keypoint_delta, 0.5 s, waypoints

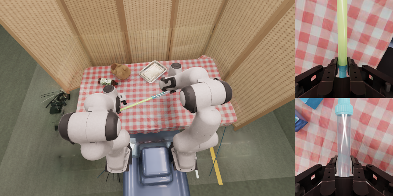R 187 1105 669, 0 100 0, 39 0 -92, 25. L -246 1109 486, 1 100 -1, 39 -1 -92, 17. Camera 1212, -1 88 48, 100 1 0

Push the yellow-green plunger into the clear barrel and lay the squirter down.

R473501490508500477489500523 L522498513494501517507500485
